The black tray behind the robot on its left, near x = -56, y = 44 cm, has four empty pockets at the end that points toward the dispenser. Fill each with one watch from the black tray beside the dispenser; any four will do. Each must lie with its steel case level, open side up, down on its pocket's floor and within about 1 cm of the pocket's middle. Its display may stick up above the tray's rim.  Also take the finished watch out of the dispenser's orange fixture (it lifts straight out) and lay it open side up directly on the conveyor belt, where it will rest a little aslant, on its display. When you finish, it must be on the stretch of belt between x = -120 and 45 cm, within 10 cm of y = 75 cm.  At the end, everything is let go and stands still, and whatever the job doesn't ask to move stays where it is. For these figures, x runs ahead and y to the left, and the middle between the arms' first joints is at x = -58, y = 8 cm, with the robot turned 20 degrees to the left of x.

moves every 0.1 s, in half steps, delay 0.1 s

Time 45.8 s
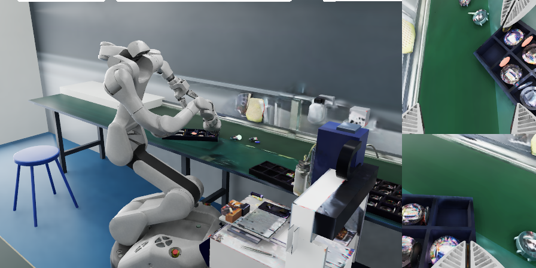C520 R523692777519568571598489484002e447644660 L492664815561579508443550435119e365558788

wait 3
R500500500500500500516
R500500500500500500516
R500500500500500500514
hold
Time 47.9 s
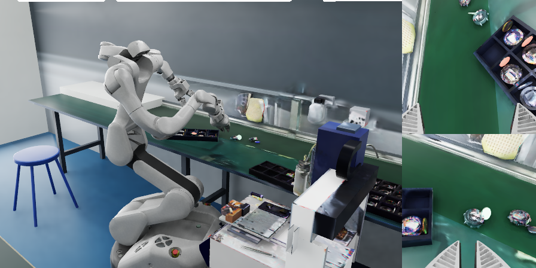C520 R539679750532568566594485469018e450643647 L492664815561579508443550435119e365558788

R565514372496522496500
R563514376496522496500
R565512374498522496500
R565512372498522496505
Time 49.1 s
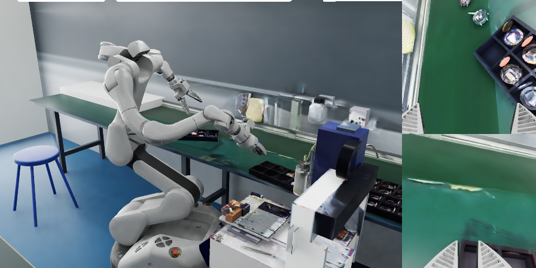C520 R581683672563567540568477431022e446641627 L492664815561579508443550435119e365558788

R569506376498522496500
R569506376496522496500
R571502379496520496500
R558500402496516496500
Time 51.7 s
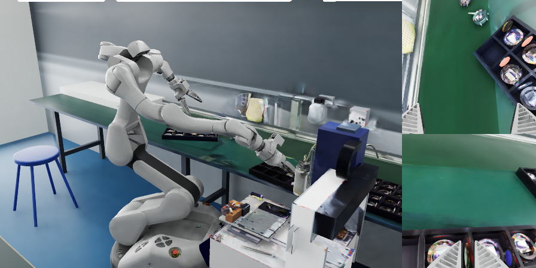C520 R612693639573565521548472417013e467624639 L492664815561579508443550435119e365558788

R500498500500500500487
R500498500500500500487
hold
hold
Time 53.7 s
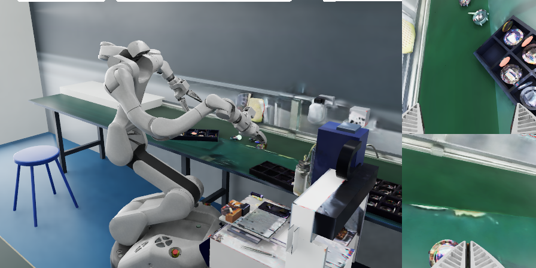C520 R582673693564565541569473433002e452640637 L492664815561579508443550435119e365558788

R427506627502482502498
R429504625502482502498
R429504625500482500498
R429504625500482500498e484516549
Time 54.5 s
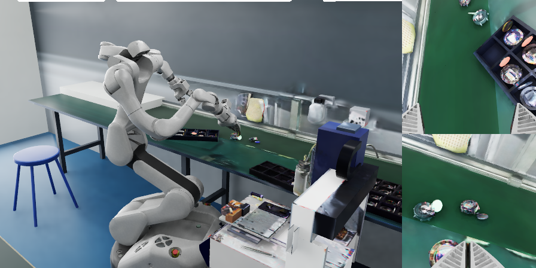C520 R553675743550565556585474454002e448645652 L492664815561579508443550435119e365558788

R431500626500482500498
R431502628500482500498
R433500626500484500498
R433502626502482500498
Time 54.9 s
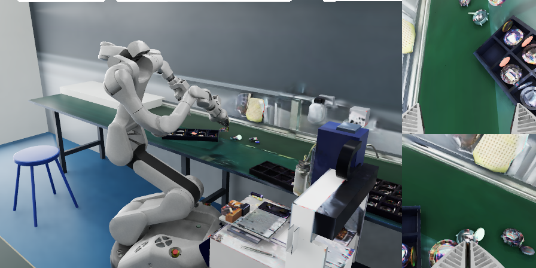C520 R539675768542566562590475465002e447644663 L492664815561579508443550435119e365558788

R431506626502478500498
R449518594502486500498
R466526567502494500498
R481522533
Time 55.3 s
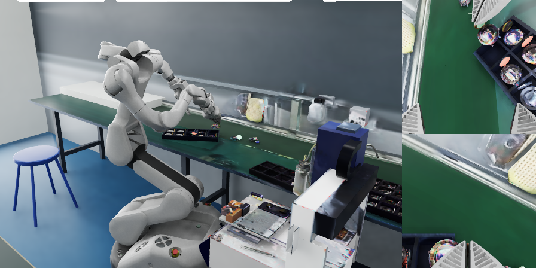C520 R528678789536565567593475475002e446642672 L492664815561579508443550435119e365558788

R491508514
R500500504
hold
hold
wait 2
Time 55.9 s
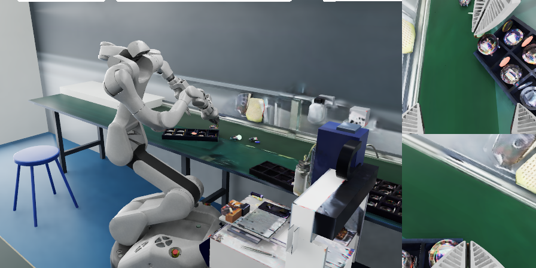C520 R526680792535565567594475476002e444643675 L492664815561579508443550435119e365558788

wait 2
R500512508500500498498
R499522514498502496498
R498522510
R496516506
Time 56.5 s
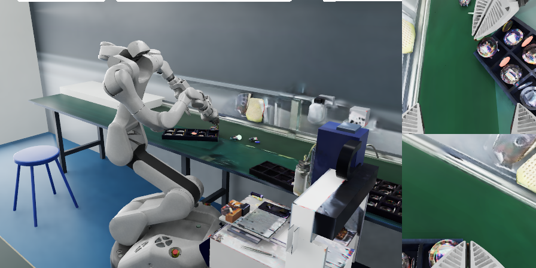C520 R526682793537565567593473475002e443643676 L492664815561579508443550435119e365558788

R496514500
R494516500
R494516500
R494516500e500504488
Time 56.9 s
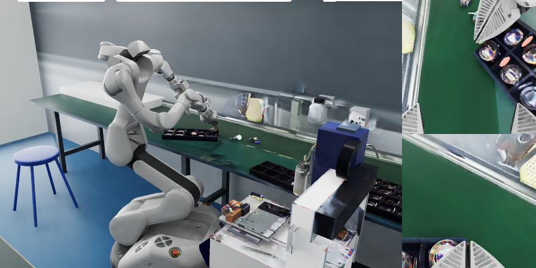C520 R525685794537565567593473475002e441644676 L492664815561579508443550435119e365558788

R494516498e503504486
R498514496
R502516498502498504498
R504522498502498512498
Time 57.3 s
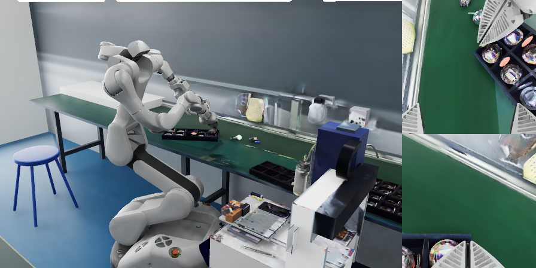C520 R524688794537565567593473475002e441644675 L492664815561579508443550435119e365558788

R508524496501500516498
R508516500501500514498
R504506500502500508498
hold
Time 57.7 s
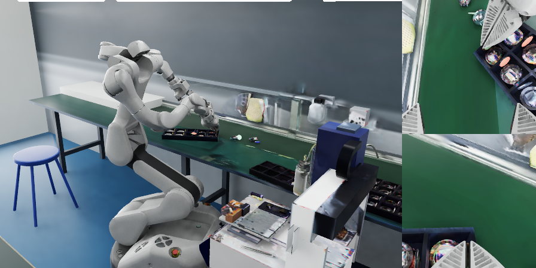C520 R525693794531567567595482475002e443643676 L492664815561579508443550435119e365558788

hold
hold
hold
hold
hold
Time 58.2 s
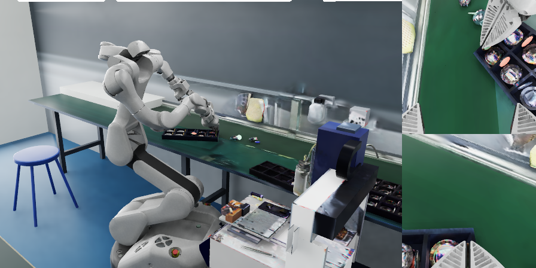C520 R525692794530567568595483475002e443643676 L492664815561579508443550435119e365558788

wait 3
R500500500500500500516
R500500500500500500516
R500500500500500500514
hold
hold
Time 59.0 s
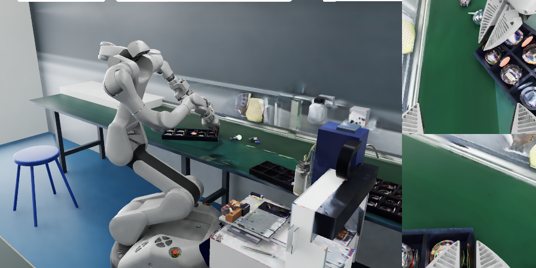C520 R525692794530567568595483475017e443642676 L492664815561579508443550435119e365558788

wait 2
R500488500
R500476500
R500458502
R500446504
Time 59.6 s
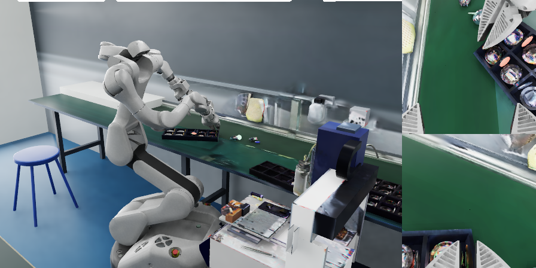C520 R525690793530567567595483475018e444642676 L492664815561579508443550435119e365558788

R493452474500500500508
R486462443500500500508
R483470409500500500515e507522416
R480466393500500500512e506522402
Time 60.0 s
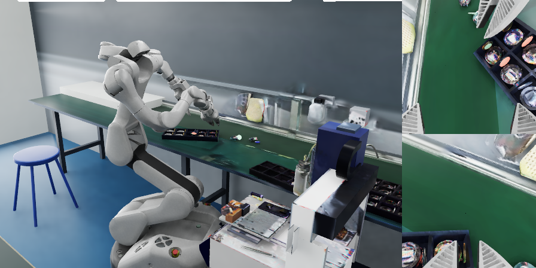C520 R523681787529567568595484475027e446643670 L492664815561579508443550435119e365558788

R482468387498500498516
R480470393498500498511
R483476415498502500511
R488484436498502500507
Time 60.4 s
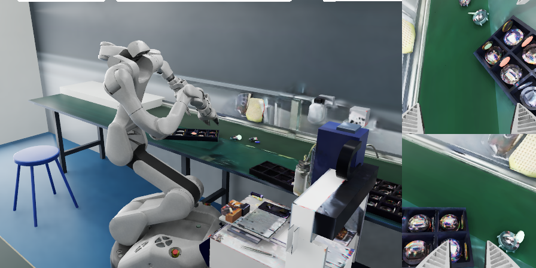C520 R519673766530567568595483475045e446646654 L492664815561579508443550435119e365558788

R491492468
R496498488
hold
hold
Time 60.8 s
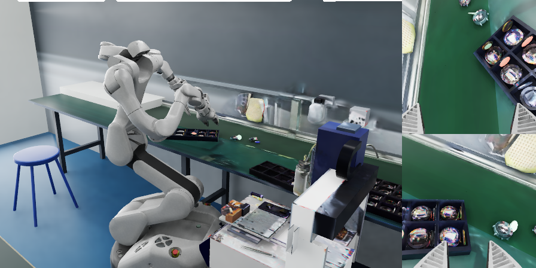C520 R518672760530567567595483475050e446646648 L492664815561579508443550435119e365558788

hold
hold
hold
hold
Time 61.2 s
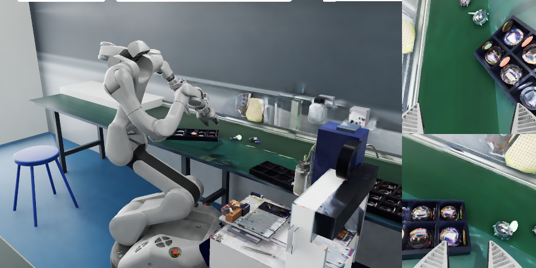C520 R518672760530567567595483475050e446646648 L492664815561579508443550435119e365558788

hold
hold
hold
hold
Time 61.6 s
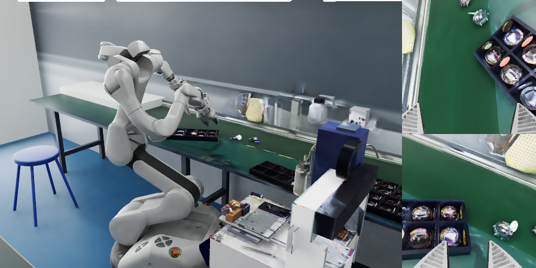C520 R518672760530567567595483475050e446646648 L492664815561579508443550435119e365558788

hold
hold
hold
hold
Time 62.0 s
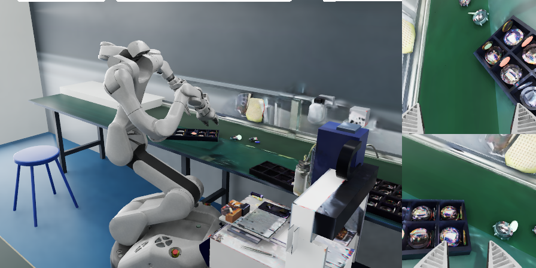C520 R518672760530567567595483475050e446646648 L492664815561579508443550435119e365558788

done
